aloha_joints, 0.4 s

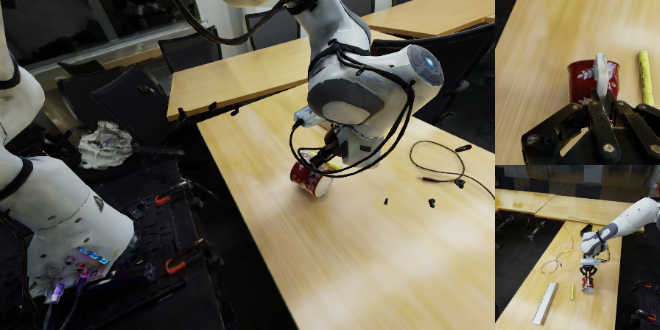R joints -22 41 8 -107 27 128 40, 566 -40 116, -13 51 -85, 97 24 0, 13. Camera 272 -415 558, 20 72 -67, 90 -40 -17
[-0.380, 0.716, 0.148, -1.868, 0.475, 2.233, 0.690, 0.14]

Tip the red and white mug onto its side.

[-0.375, 0.719, 0.144, -1.864, 0.481, 2.228, 0.687, 0.00]
